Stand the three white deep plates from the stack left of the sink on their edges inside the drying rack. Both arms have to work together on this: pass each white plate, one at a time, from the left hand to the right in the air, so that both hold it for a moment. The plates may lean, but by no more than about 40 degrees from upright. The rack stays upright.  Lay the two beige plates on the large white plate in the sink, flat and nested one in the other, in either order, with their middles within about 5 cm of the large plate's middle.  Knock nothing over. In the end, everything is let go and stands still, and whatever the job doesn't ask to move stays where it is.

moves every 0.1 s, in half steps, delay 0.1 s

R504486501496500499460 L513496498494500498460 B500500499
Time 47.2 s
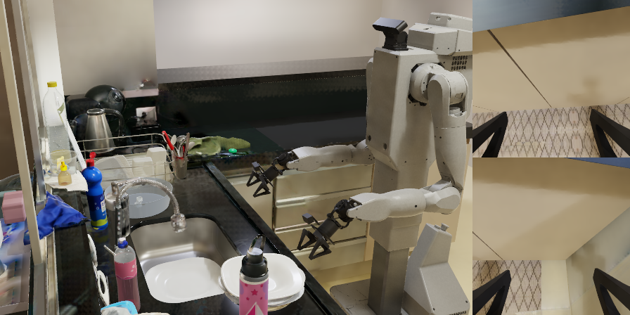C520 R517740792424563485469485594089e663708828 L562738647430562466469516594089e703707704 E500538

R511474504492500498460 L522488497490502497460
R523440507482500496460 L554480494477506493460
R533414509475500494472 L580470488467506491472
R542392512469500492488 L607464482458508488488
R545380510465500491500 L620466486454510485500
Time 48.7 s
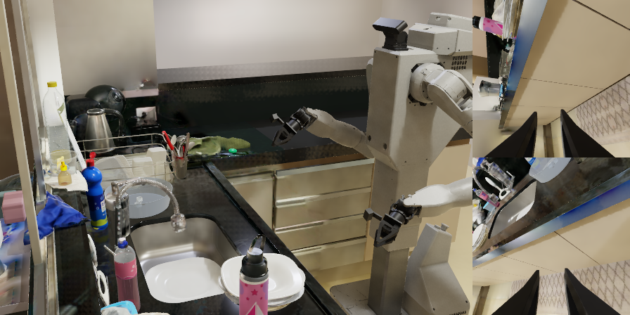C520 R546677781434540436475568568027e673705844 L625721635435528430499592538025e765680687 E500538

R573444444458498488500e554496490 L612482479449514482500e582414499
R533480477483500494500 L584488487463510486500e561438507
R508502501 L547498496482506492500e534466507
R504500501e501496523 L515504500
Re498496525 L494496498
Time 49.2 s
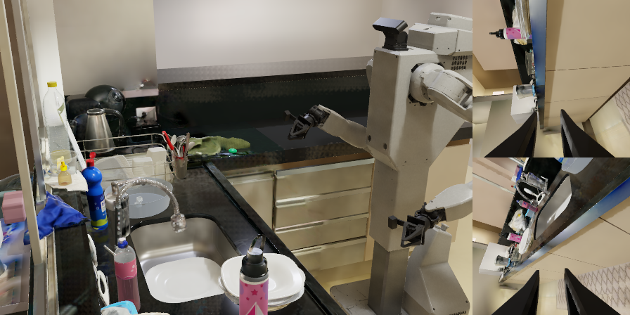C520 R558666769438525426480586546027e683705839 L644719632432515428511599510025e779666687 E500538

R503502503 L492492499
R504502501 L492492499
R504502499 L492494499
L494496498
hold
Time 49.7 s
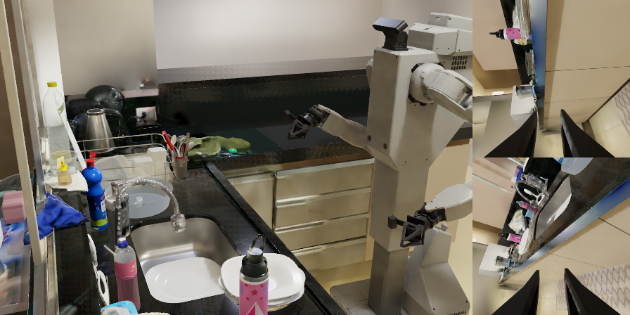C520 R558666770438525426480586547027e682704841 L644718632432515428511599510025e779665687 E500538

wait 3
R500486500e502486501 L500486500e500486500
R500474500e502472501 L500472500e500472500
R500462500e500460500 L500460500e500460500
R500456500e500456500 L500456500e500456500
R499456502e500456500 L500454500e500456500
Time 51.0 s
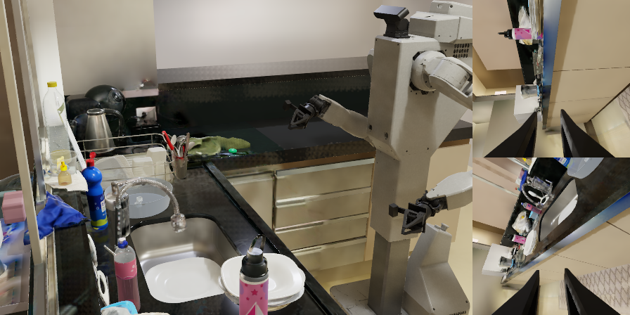C520 R559654770438526426480586547027e682692841 L643705632432515428510599511025e779653687 E500538

R500456500e500456500 L502456501e500454500
R499454502e500454500 L502456501e500454500
R497456501e500454500 L503456499e500454500
R497454501e500454500 L503456499e500454500
R499454502e499456502 L500456500e500454500
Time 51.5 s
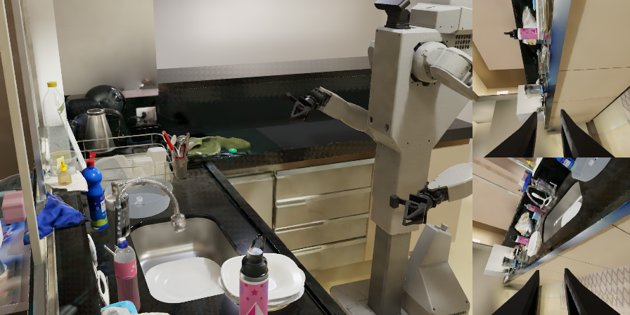C520 R559644770438525426480586546027e682682841 L643696632432515428510599511025e779644687 E500538

R500456500e500456500 L500456500e500456500
R498456499e500456500 L500456500e500456500
R497456501e499454502 L502456501e500454500
R499456502e500454500 L502456501e500454500
R499456502e500456500 L500456500e500454500
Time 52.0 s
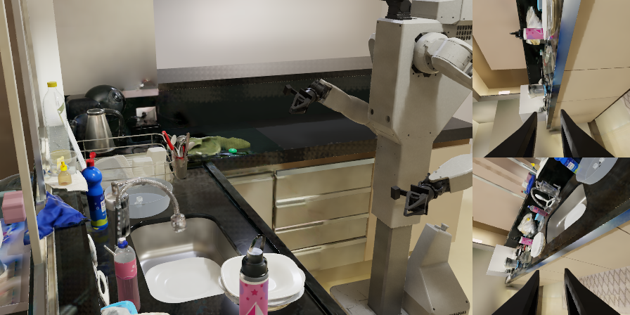C520 R559635770438525426480586546027e682674841 L643687632432515428510599510025e779636687 E500538

R497468501e499466502 L502468501e500466500
R497480501e500480500 L500482500e500480500
R497490501e500490500 L503494499e500490500
R497494501e500494500 L503496499e500494500
R500496500e502494501 Le500494500
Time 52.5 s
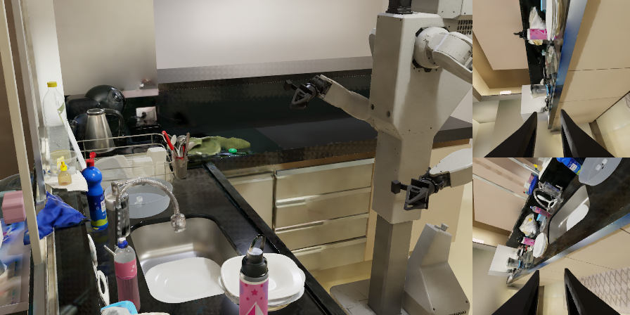C520 R559632770438525426480586546027e682670841 L643683632432514428510599510025e778632687 E500538

Re502494501 Le500494500
R499496502
R497496501
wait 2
B505501500
B510501499
B515502499
B518503500
B519503500
B519503500
B519503500
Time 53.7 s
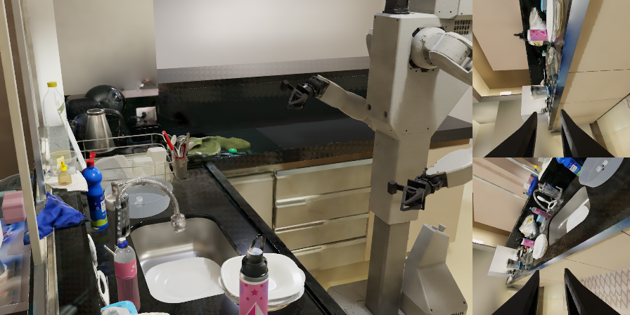C520 R554632768438525426480586546027e678670839 L638683630432514428510599510025e774632685 E500538

B519503500
B519504500
B519504500
R500496500 B519504500
B520503500
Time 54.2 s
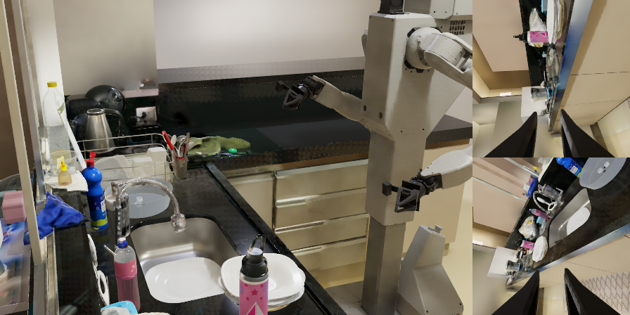C520 R549632765438525426480586546027e673670837 L633683627432514428510599510025e769632682 E500538

B520503500
B520503500
B520503500
B519504500
B519504500
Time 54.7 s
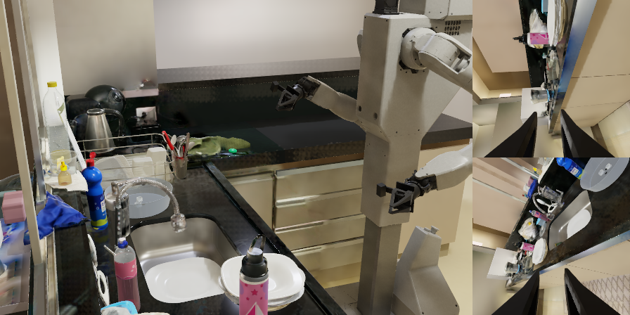C520 R543632762438525426480586546027e666670834 L627683624432514428510599510025e762632679 E500538

B519504500
R500496500 B519503500
R500496500 B519503500
B519503500
B519503500
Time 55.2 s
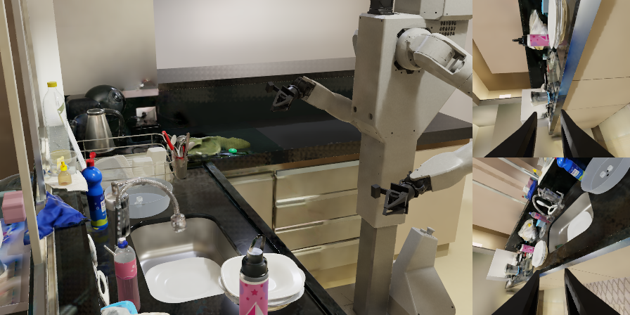C520 R537632759438525426480586546027e661670831 L621683621432514428510599510025e757632677 E500538

B520503500
B520503500
B520504500
B520504500
B519504501
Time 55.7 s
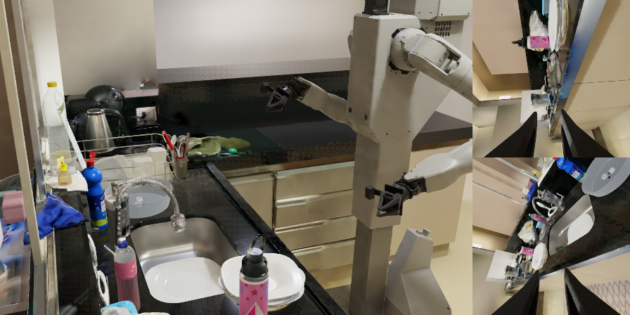C520 R531632757438525426480586546027e655670829 L615683619432514428510599510025e751632674 E500538

B519503501
B519503500
B519503500
B519503500
B519503500
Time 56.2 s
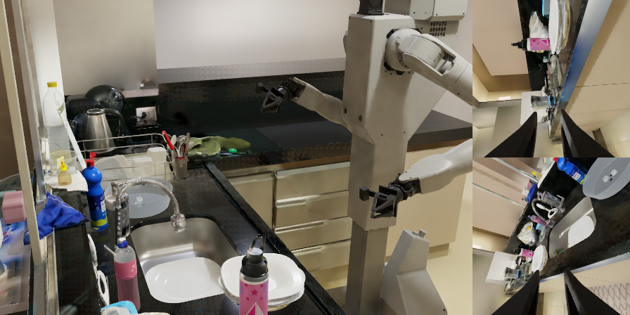C520 R526632754438525426480586546027e650670826 L610683616432514428510599510025e746632672 E500538

B519503500
B520504500
B520504500
B520504500
B520503500
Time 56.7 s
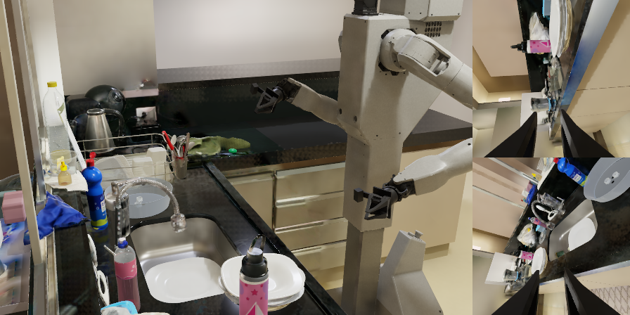C520 R521632752438525426480586546027e644670823 L605683613432514428510599510025e740632669 E500538

B519503500
B519503500
B519503500
B519504500
B519504500
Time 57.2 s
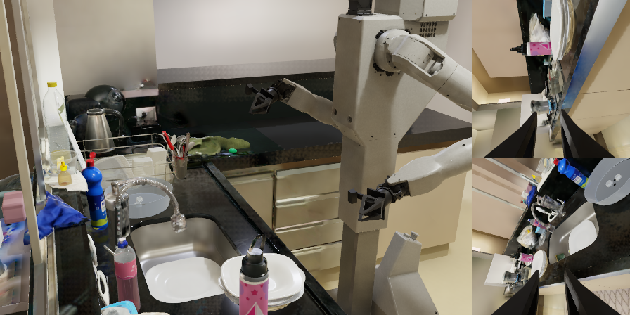C520 R515632749438525426480586546027e639670821 L599683611432514428510599510025e735632666 E500538

B519504500
B519503500
B520503501
B520503500
B520503500
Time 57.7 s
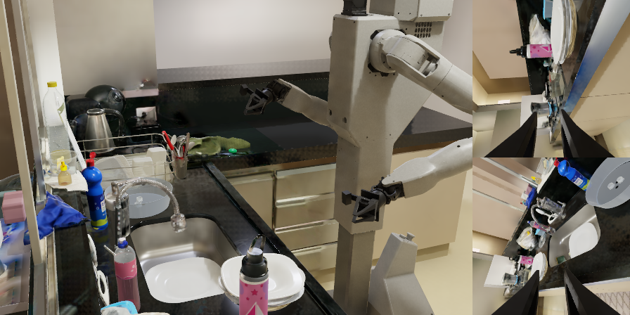C520 R509632746438525426480586546027e632670818 L593683608432514428510599510025e728632663 E500538

B520503500
B519503500
B519504500
B519504500
B519504500
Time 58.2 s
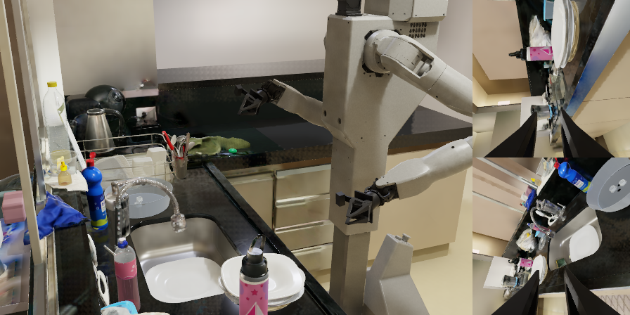C520 R504632743438525426480586546027e627670815 L588683605432514428510599510025e723632661 E500538

B519503500
B519503500
B519503500
B519503500
B520503500
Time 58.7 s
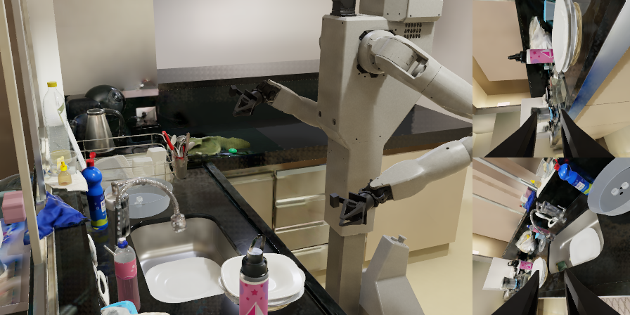C520 R498632741438525426480586546027e622670812 L582683603432514428510599510025e718632658 E500538

B520504500
B520504500
B519504500
B519503501
B519503500
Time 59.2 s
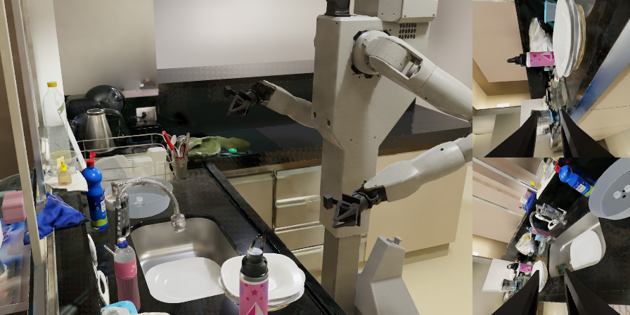C520 R492632738438525426480586546027e616670810 L576683600432514428510599510025e712632655 E500538

B519503500
B519503500
B519503500
B519503500
B520504500
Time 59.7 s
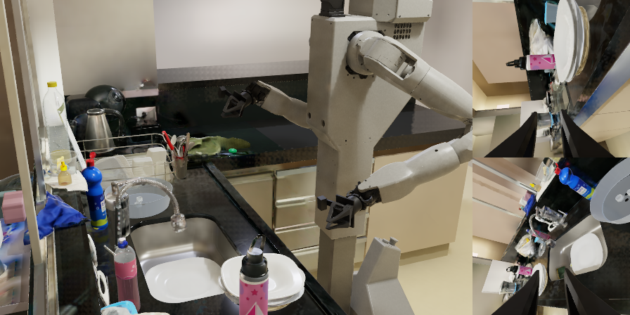C520 R486632735438525426480586546027e610670807 L570683597432514428510599510025e706632652 E500538

B520504500
B520504500
B520503500
B519503500
B519503500
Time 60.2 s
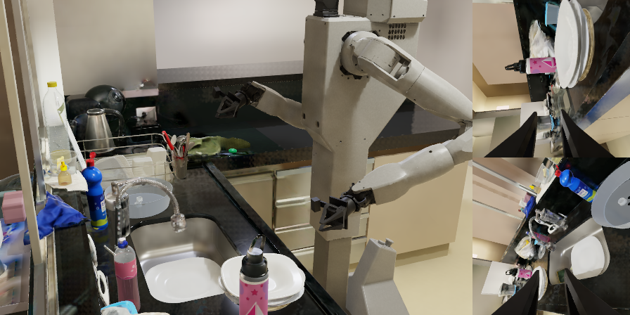C520 R481632732438525426480586546027e604670804 L565683594432514428510599510025e701632650 E500538

B519503500
B519504500
B519504500
B519504500
B515503500
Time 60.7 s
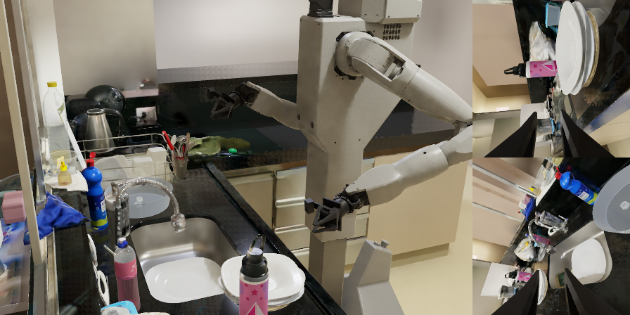C520 R475632729438525426480586546027e599670801 L559683591432514428510599510025e695632647 E500538

B510502500
B505501500
hold
hold
hold
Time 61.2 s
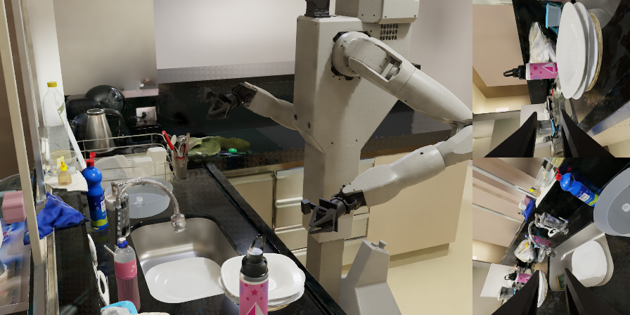C520 R473632728438525426480586546027e596670800 L557683590432514428510599510025e691633647 E500538

L494506504500498500500
L489514509500494500500
L474536521497488501500
L462548528497484503500e444582576
L450560524499480504500e426594594
L444564518501476504500e411596595
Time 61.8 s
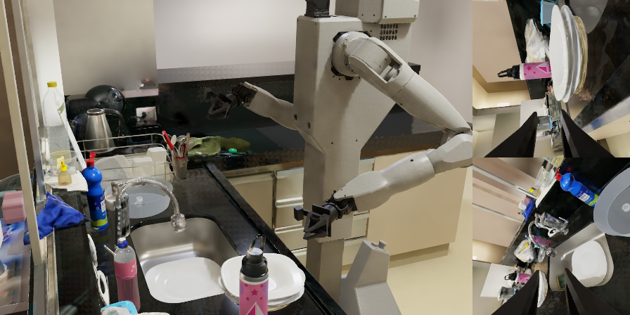C520 R473632728438525426480586546027e596670800 L552692594439512422510599508025e684643653 E500538

L442544496501484504500e420572558
L447516470501492504500e438548524
L463494459
L472490462
L481498479e481510513
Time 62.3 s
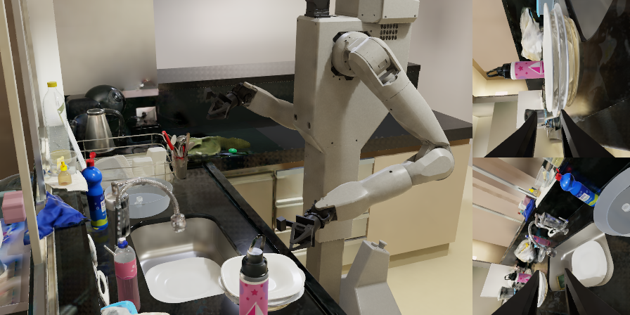C520 R473632728438525426480586546027e596670800 L542698590445511417506599510025e671655663 E500538

L489500488e483510526
L497496497
L494500506
L495498503
L496496501
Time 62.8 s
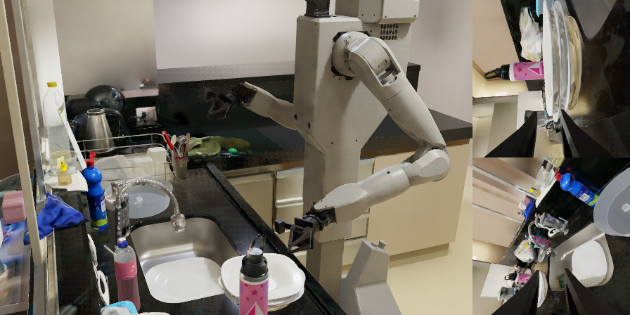C520 R473632729438525426480586546027e596670800 L541699588445512417507599509025e669657665 E500538

L495496503
L497498503
L497498501
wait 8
L496496494
L492496487
L485494476501500498500
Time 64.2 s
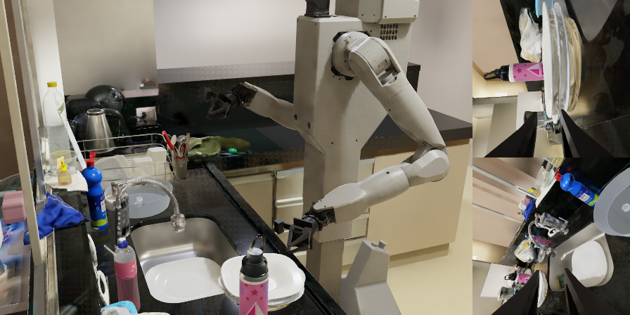C520 R473632729438525426480586546027e596670800 L540699588445512418507599510025e668658664 E500538

L481494469e477510501
L478490464e473512504
L479494466
L478500476
L478496470
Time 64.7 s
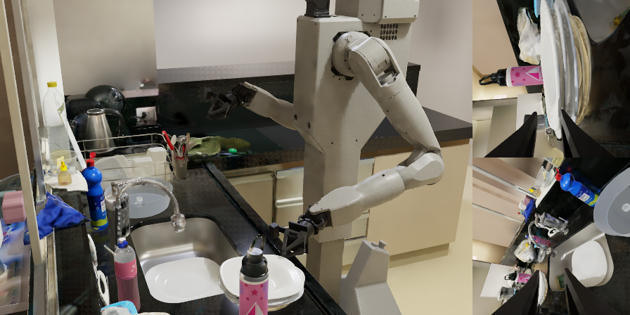C520 R473632729438525426480586546027e596670800 L535700581444514418509599511025e663660663 E500538

L484488472e479508500
L489486475e482506505
L496488486
L499492497
L499490497
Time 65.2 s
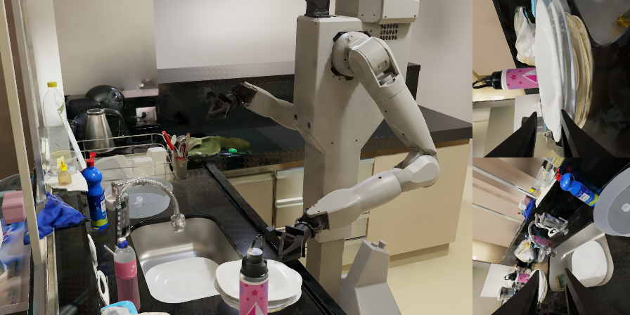C520 R473632729438525426480586546027e596670800 L533700577444514418509599511025e660662662 E500538

L499490497
L499490497
L499490497
L499490496
L499492497
L501492498
L501492498
L501494498
L501496498
L500496500
L500496500
L500496500
L500496500
L500496500
hold
L500496500
L500496500
L504496506
L507496511
L519498527
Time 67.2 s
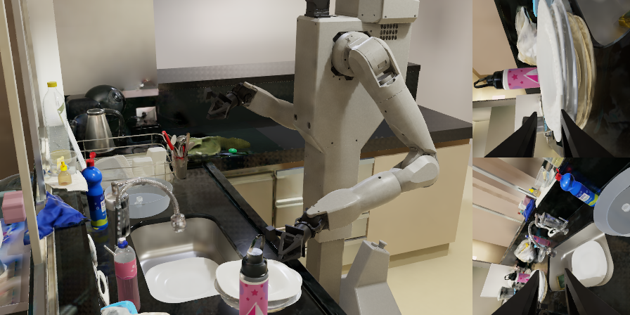C520 R473632729438525426480586546027e596670800 L533699577444512418508599510025e660662663 E500538

L531506541
L545514556505500497500
L548518566505502497500e541480562
L540514557e532482558
L531516546507500498500
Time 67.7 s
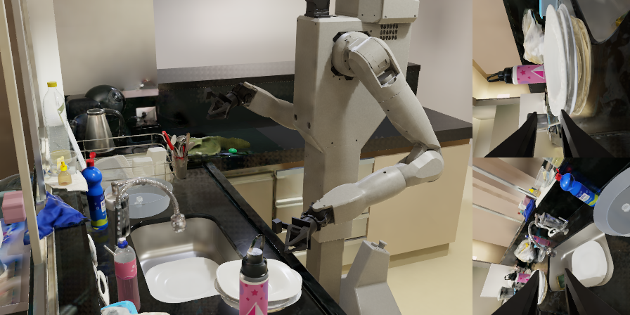C520 R473632729438525426480586546027e596670800 L540697587444511418507599508025e666659670 E500538

L512512516
L496506494
L491504489
L492506491
L500512500e493500510
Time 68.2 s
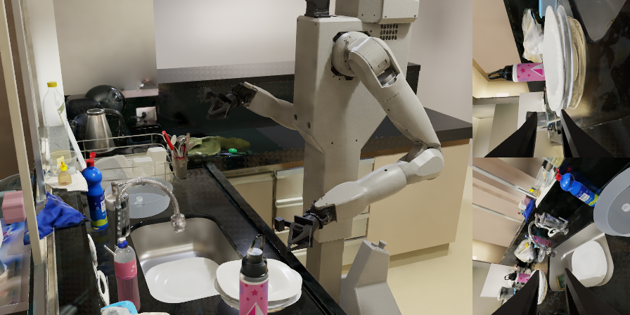C520 R473632729438525426480586546027e596670800 L541696588444511418506599509025e667659674 E500538

L503514505e496500513
L503510505
L501512509
L499510508
L500506506
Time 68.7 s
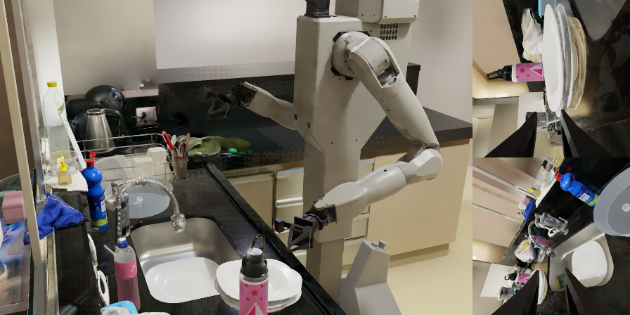C520 R473632729438525426480586546027e596670800 L541697587444512418507599510025e666659674 E500538

L503502503
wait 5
L495500496
L492502493
L487506487503500499500
L480504483
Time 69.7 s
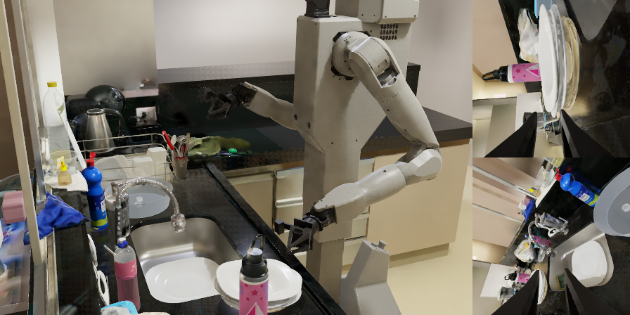C520 R473632729438525426480586546027e596670800 L540700587444514418508599512025e665660674 E500538

L477500480501500498500
L478502478
L477498474501500498500e473510487
L476500469
L476494465
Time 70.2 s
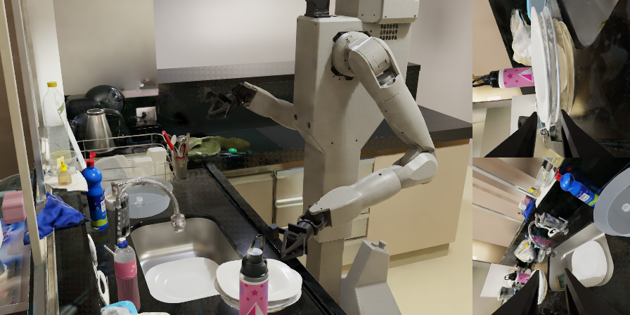C520 R473632729438525426480586546027e596670800 L535702582444517419510599514025e661662671 E500538

L474494464
L474494462
L476492459
L482490465
L488488473
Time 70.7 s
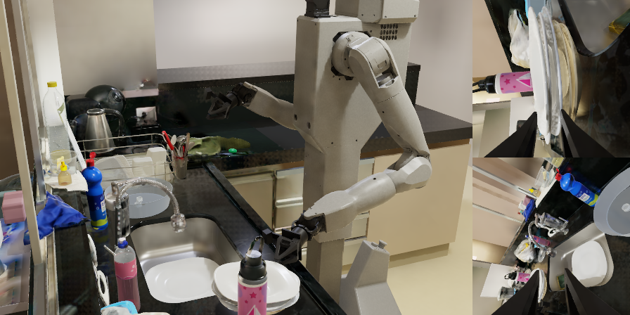C520 R473632729438525426480586546027e596670800 L530703576444517419510598514025e655665667 E500538

L495488484
L497490489
L499490489
L499488491
L499488491
L499488489
L499490491
L500490494
L499492497
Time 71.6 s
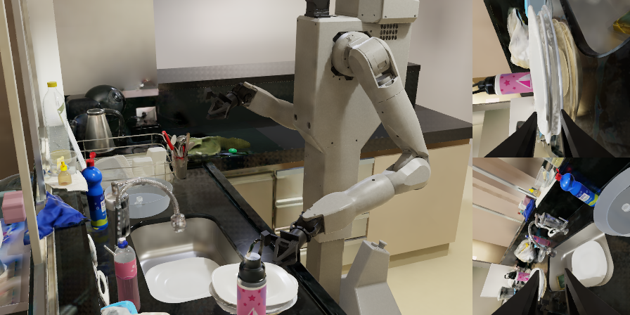C520 R473632729438525426480586546027e596670800 L529703573444518419510598514025e653665665 E500538

L500494500
L501494498
L501494498
L500496500
L500496500
L500496500
L500496500
L500496500
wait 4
L504494506500498500504
L507492511500498500504
L516488528
L523490545
